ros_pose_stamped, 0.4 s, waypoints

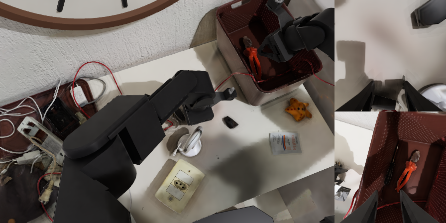R 629 -195 174, 37 33 -87, 49 -86 -12, 34. L 547 -1 17, 1 1 -100, -100 -6 -1, 46. Base. Camera 237 135 834, 38 -7 -92, -19 -98 0
right_pose: {position: {x: 0.6292, y: -0.1948, z: 0.1737}, orientation: {x: -0.938, y: -0.230, z: -0.228, w: 0.122}}
right_gripper: {position: 0.0339}
left_pose: {position: {x: 0.5473, y: -0.0005, z: 0.0173}, orientation: {x: -0.729, y: 0.685, z: 0.000, w: 0.009}}
left_gripper: {position: 0.0459}
base: {forward: 0.0000, left: 0.0000, turn_left: 0.000}

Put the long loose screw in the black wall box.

right_pose: {position: {x: 0.6293, y: -0.1947, z: 0.1737}, orientation: {x: -0.938, y: -0.230, z: -0.227, w: 0.122}}
right_gripper: {position: 0.0347}
left_pose: {position: {x: 0.5461, y: -0.0025, z: 0.0192}, orientation: {x: -0.728, y: 0.686, z: 0.000, w: 0.009}}
left_gripper: {position: 0.0526}
